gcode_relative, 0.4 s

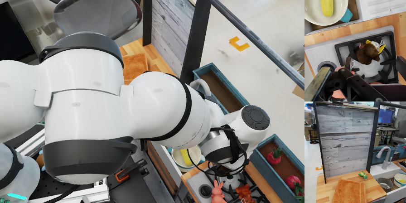R 640 -224 218, 7 0 -100, 98 -16 7, 74. Camera 271 -357 1080, 24 47 -85, 89 -46 0

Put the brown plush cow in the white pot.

G91 G1 X1.2 Y1.3 Z-28.0 A1.3 B-4.1 C-7.6 S68.0
